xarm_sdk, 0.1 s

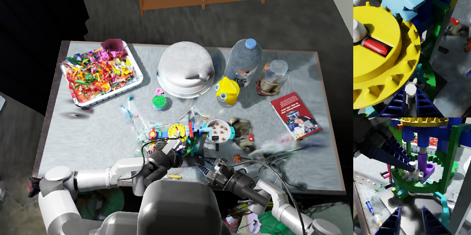R 348 -113 184, 50 83 -22, 86 -52 1, 29. L 398 -31 195, 61 -50 -61, -63 -78 1, 15. Camera 39 -12 1326, 40 0 -91, 5 -100 2
right.set_servo_cartesian([348.0, -113.3, 183.8, 177.4, -77.1, 61.5])
right.set_gripper_position(239)
left.set_servo_cartesian([398.3, -30.5, 195.4, 179.3, -52.5, -38.3])
left.set_gripper_position(120)

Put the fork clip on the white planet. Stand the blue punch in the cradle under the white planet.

right.set_servo_cartesian([347.8, -113.4, 183.7, 177.6, -77.1, 61.2])
right.set_gripper_position(238)
left.set_servo_cartesian([398.4, -30.5, 189.5, 179.0, -52.4, -38.0])
left.set_gripper_position(0)
